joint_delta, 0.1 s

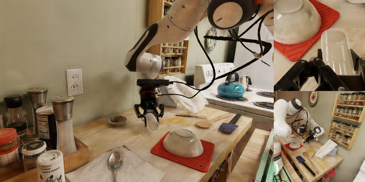R joints -127 -50 130 -104 64 83 13, 445 230 40, -59 48 -65, 64 77 -1, 49. Camera 51 752 336, 66 -71 -23, -73 -69 3

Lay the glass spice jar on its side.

R499497502501502504497459
